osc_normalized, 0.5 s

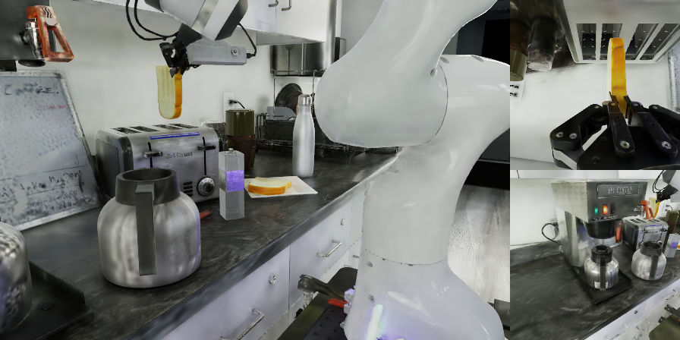R 591 -189 329, 75 -26 -60, 33 94 1, 12. Camera -99 511 313, 54 -81 -23, -83 -55 0

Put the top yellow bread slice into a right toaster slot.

[0.155, -0.061, -0.135, -0.012, 0.002, -0.009, 0.99]
